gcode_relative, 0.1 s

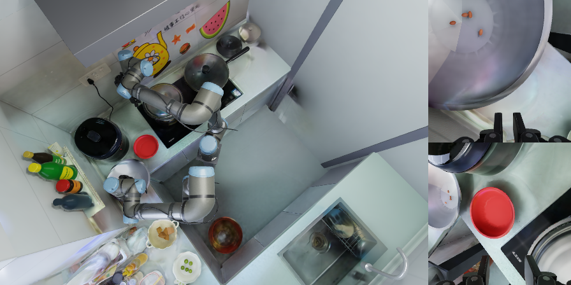R 483 -332 349, -6 47 -88, 11 -87 -47, 40. L 397 229 186, -1 16 -99, -100 -5 0, 14. Camera -124 130 1582, 6 -26 -96, -97 -24 0

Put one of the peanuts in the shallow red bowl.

T1 G91 G1 X0.0 Y0.0 Z0.0 A0.0 B0.0 C0.0 S40.3
T2 G91 G1 X7.7 Y-20.9 Z-18.1 A-2.2 B0.1 C-2.7 S14.6
